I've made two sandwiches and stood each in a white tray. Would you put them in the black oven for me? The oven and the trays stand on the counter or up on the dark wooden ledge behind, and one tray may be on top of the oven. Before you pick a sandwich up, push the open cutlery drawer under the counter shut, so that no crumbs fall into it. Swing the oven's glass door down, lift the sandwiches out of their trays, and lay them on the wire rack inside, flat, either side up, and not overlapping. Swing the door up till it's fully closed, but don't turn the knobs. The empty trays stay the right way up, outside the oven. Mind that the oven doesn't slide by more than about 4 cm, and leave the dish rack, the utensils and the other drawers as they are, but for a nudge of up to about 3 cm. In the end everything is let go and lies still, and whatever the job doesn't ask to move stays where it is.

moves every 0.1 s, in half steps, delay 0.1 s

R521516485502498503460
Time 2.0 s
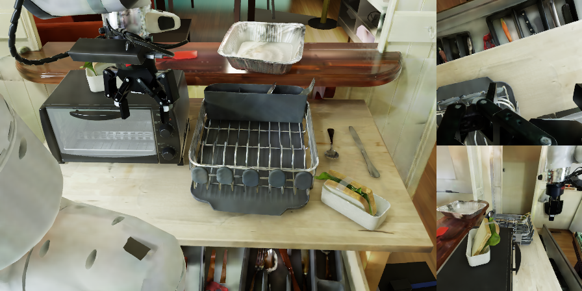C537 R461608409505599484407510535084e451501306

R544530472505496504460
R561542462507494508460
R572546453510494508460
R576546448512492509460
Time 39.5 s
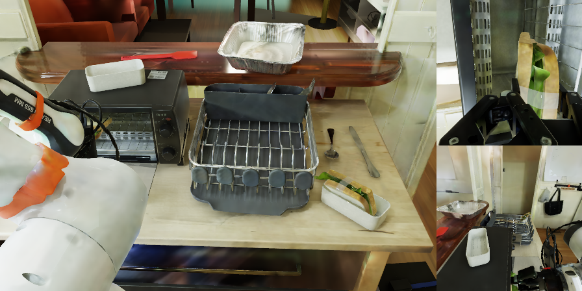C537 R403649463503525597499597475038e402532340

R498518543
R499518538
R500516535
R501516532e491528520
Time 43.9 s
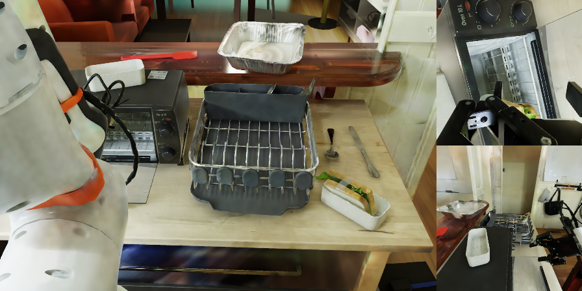C537 R432638435531562572472579445072e445505330

R594510430472530507500e725510506
R596510431472530507500e709520495
R595512432472528507500
R595514432473528509500
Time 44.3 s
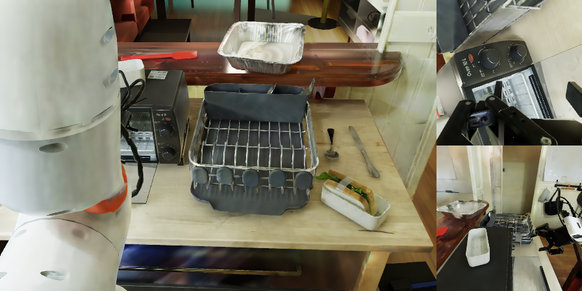C537 R447637430541568561461573444072e468504330

R593514433474526506500
R591512437475524505500
R589510438475522505500
R588510441477522504500
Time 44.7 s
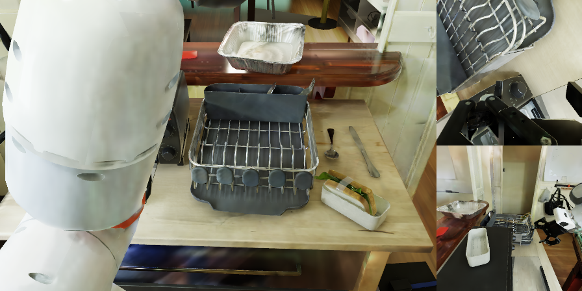C537 R462637425546575548450567445072e485507326

R588512441477520504500
R586512442476518503500
R587514443476518503500
R586514444476516503500
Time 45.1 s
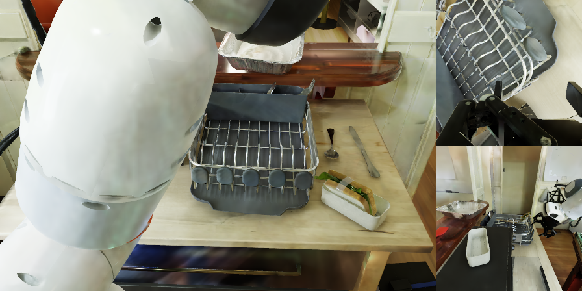C537 R476637420549579537442562447072e494510320

R585516447478514502500
R587518451478512502500
R588518452479512503500
R588516457479510503500
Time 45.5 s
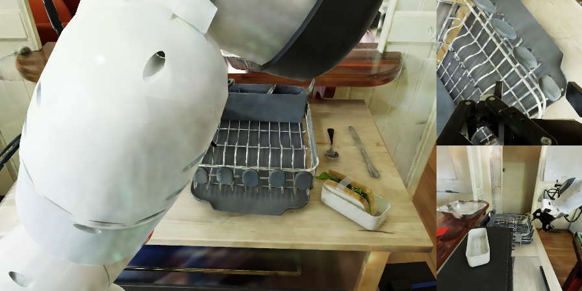C537 R490638416551581528437558449072e499512314

R588516460480508502500
R587516462479506501500
R586516465479504501500
R587514467481502500500e523516477
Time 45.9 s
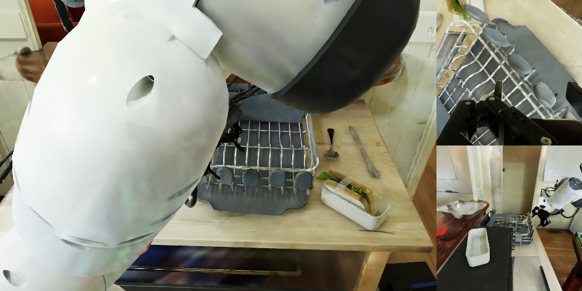C537 R505638413553583520434555449072e502513309

R587514470484502500500e523516480
R586514472484500500500
R587516474486496499500
R587514478487494498500
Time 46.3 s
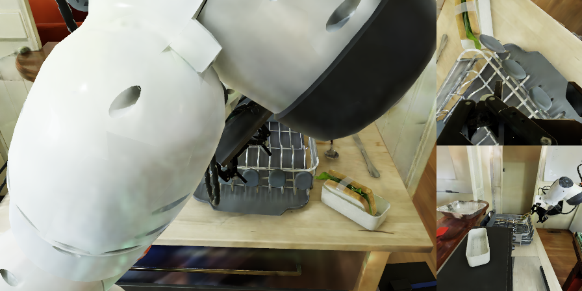C537 R520639410554583514432553449072e504514306

R587516481487492498500
R584516485490490499500
R583516488490490499500
R584514489493490500500
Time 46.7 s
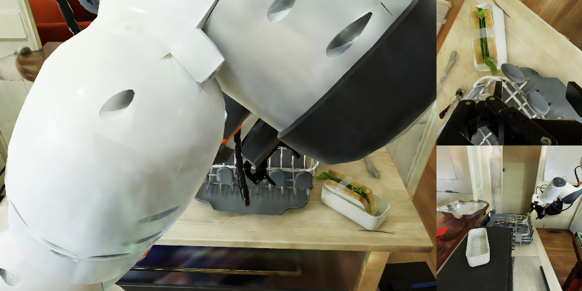C537 R535639407556582511433552447072e505516304

R584514492493488500500
R578514494493488500500e516512500
R554516496494488501500e513510502
R541514499494488501500
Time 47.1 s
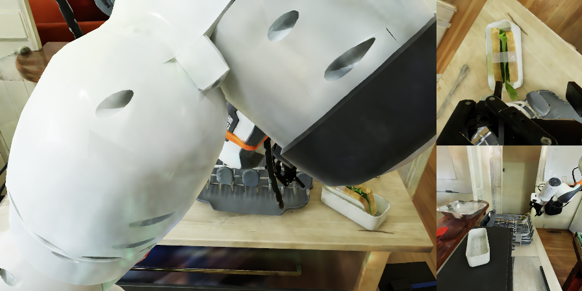C537 R550639406558581510435553445072e507517303

R533514501494488501500
R530514503495490499500
R524516505496490500500
R516518507496490500500
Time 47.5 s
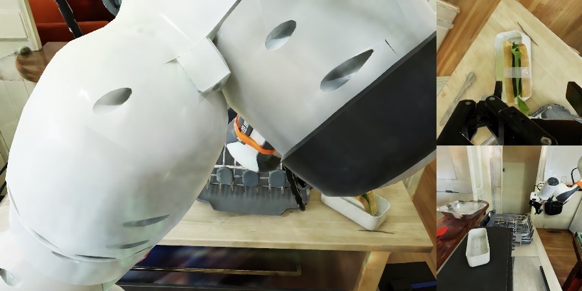C537 R557638405558581510437553444072e508518302

R509518507495490503500
R507518508495490503500
R506518506495490503500
R506518506495490503500
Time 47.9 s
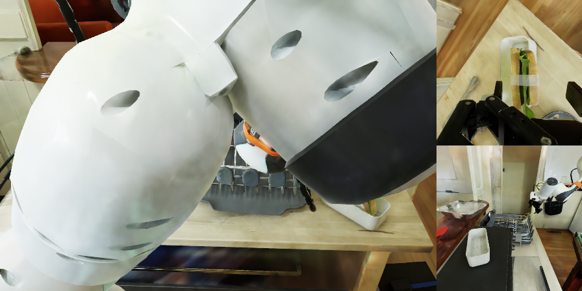C537 R561638405559580511437553443072e509519302

R504518507497490502500
R497520507497490502500
R492520507497492502500
R488520507495492503500
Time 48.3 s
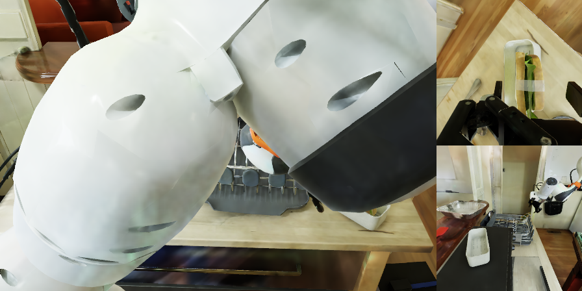C537 R564638405559580511438554443072e510520302

R485520506495492503500
R485518506495492503500
R486520504495492503500
R489516504497494502500
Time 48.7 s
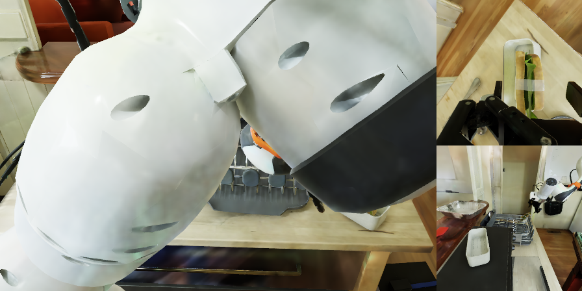C537 R564638405559580511439553442072e510520302

R492512502
R497506502
hold
hold
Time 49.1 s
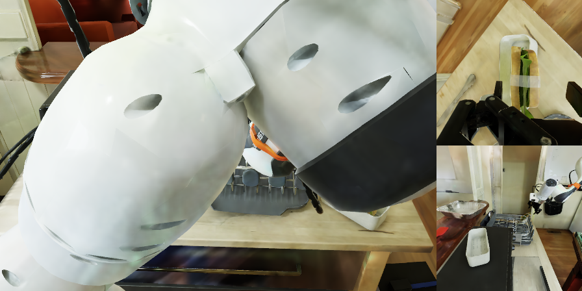C537 R562640406558581512439552440072e511521303

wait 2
R508506498510494506500
R515512498522488513500
R525536504519490512500
R536558509513494511500
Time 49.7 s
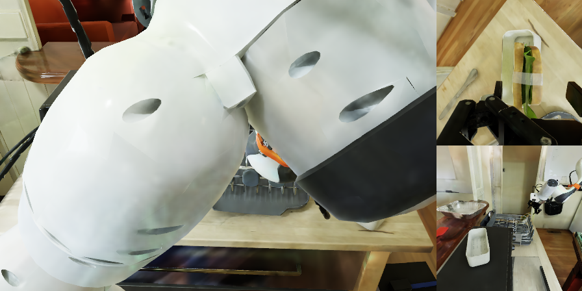C537 R563641407556581518441554440072e513522301

R537576522507498508500
R535584540506498506500
R522562541
R519546533e542548524
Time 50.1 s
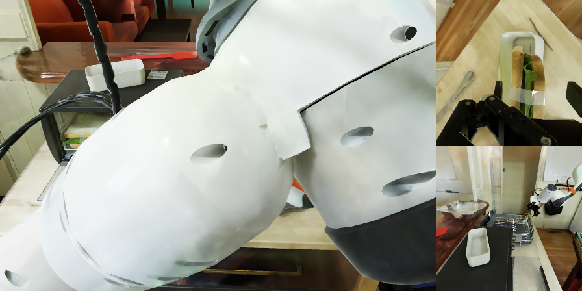C537 R569651408552582522441554440072e520530299

R519532524e529534522
R518516515
R513506511
R509500507501506497460
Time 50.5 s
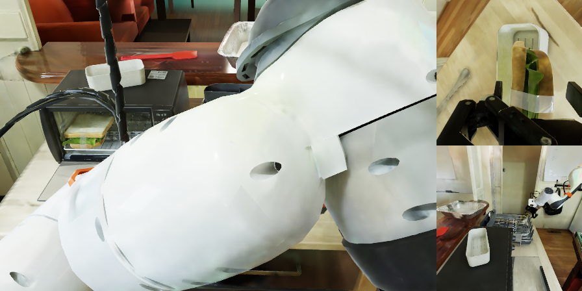C537 R571657411551583523441553440072e525536302

R507498503501506497460
R505498501501506497460
R505496501501506497460
R503498501499506498460
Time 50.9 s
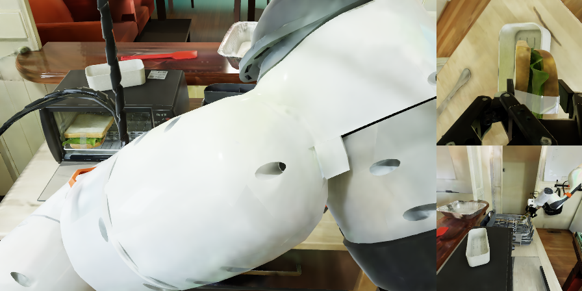C537 R571657411551583524441554440044e526537302

R502498499499504498460
R501490497499502498462
R500480493500502500462
R498448485500502500462
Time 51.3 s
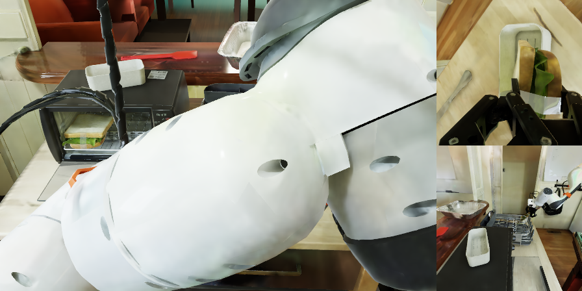C537 R572657412552582523440554441038e526536302

R496418477
R487380463
R476356452
R474390453493496500490e385384491
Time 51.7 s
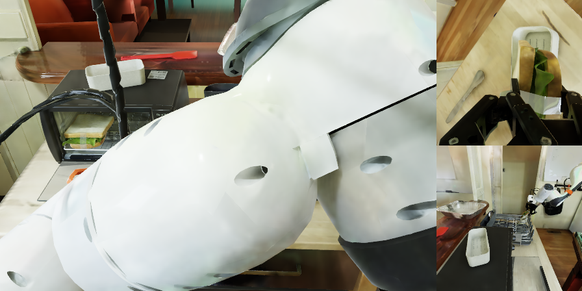C537 R573647412552582524438556444038e522532300

R475436454492494498490e408408506
R478480462490496499490
R479496473491496501490
R482498481495496503490
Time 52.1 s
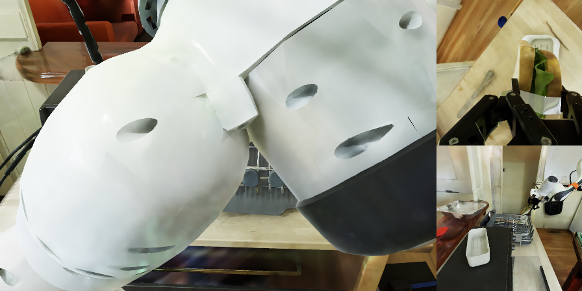C537 R571636409554581523440556443038e512522298

R485498486
R490496487
R496496489
R497496495
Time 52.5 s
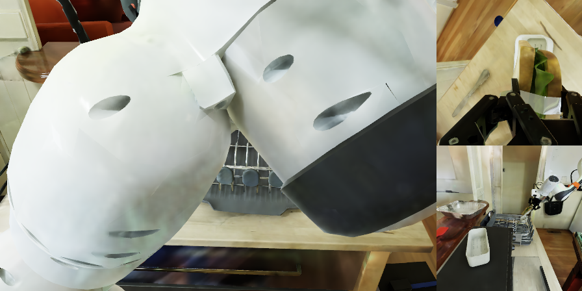C537 R570636407552582523440554442038e510520299

hold
hold
hold
hold
